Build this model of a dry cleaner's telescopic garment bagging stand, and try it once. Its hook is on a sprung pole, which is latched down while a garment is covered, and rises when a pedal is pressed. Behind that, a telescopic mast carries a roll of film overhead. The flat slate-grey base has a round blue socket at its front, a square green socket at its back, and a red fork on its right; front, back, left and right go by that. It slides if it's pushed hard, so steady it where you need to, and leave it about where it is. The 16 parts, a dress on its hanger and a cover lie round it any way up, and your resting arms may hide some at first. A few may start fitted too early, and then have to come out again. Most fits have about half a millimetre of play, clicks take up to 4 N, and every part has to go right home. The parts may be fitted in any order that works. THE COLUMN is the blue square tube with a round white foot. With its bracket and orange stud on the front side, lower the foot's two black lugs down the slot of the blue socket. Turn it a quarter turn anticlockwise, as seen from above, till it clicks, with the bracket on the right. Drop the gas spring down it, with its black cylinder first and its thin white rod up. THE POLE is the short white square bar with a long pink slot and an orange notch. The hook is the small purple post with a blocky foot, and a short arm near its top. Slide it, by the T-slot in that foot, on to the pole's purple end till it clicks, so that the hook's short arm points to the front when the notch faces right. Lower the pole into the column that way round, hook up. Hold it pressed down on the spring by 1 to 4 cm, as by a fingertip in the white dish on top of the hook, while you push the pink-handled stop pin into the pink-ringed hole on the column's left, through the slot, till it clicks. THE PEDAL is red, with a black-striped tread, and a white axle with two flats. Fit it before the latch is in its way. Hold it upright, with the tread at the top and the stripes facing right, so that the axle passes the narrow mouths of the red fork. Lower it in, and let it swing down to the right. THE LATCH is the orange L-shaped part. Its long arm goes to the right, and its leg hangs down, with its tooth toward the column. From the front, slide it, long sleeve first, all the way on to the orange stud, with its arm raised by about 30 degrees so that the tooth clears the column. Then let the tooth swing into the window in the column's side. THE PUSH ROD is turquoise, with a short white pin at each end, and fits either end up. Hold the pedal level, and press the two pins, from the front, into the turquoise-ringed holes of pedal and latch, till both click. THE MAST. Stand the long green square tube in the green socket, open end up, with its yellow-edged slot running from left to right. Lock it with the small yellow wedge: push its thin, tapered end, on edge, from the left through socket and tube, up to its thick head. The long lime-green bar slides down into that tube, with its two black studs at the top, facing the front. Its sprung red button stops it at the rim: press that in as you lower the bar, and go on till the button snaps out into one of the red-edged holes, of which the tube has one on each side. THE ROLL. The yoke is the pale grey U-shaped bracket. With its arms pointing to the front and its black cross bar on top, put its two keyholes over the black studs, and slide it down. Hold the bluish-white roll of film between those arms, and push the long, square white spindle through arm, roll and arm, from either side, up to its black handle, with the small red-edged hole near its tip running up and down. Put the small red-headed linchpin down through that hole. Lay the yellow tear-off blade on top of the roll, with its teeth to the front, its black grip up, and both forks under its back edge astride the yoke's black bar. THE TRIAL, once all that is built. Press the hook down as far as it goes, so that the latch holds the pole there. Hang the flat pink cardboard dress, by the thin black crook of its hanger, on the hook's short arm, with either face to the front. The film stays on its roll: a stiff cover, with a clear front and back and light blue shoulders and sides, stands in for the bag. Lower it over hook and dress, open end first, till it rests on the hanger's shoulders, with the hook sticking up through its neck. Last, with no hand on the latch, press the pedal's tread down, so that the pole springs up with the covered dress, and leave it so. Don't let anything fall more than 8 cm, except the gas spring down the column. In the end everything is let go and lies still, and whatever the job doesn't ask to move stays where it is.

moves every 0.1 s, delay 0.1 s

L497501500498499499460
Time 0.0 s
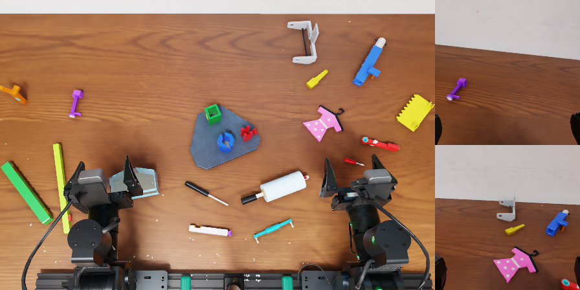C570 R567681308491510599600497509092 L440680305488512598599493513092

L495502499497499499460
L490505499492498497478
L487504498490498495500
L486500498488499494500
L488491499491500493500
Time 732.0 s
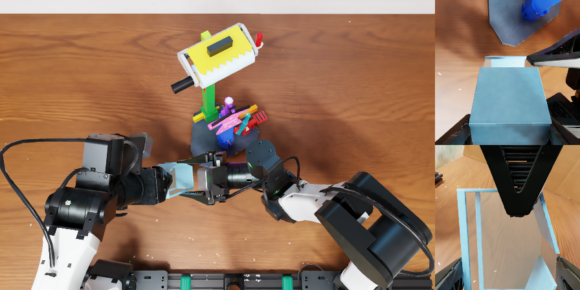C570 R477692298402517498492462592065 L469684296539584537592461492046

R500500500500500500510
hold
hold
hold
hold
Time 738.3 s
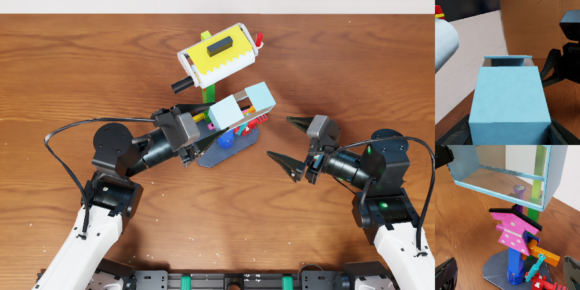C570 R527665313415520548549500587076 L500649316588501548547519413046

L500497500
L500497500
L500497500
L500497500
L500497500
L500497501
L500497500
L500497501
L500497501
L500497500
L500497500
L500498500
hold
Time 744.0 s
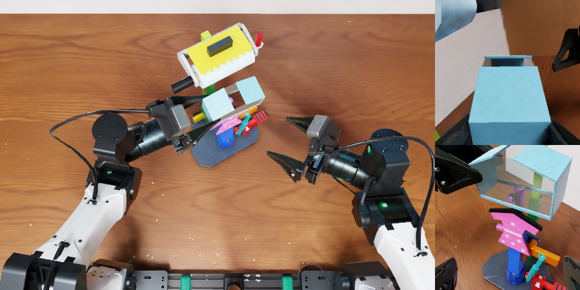C570 R527665313415520548549500587076 L496658323589500545544519413046

L500504499
L500502499
hold
hold
hold
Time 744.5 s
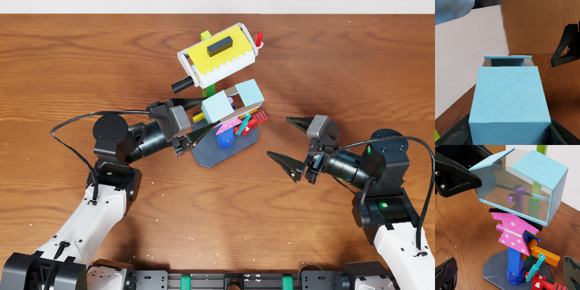C570 R527665313415520548549500587076 L496659323589501545544518412046

hold
L500501500
L500503501499500499490
L499508502497500498490
L498512504496500497490
L498515505494500496490
L498516505493501496490
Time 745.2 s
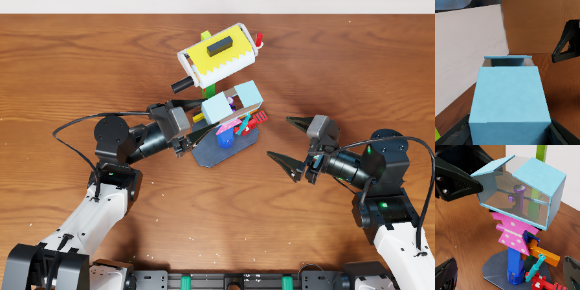C570 R527665313415520548549500587076 L496662324589500545545517412046

L498516504493501496490
L498516503493501497490
L499517502494500497490
L500516502495500498490
L499517503496500498490
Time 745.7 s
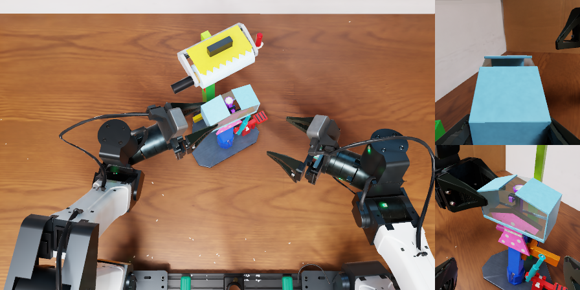C570 R527665313415520548549500587076 L495668325589500545545510411046

L499515503496500498490
L499512502497500498490
L500509501497500498490
L500508501
L500509501
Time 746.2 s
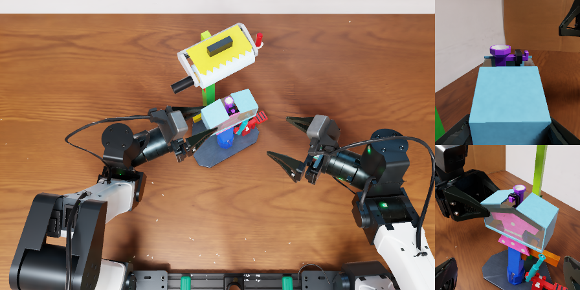C570 R527665313415520548549500587076 L495674325589500545545507411046

L500509501
L500508501
L500507501
L500505501
L500503501
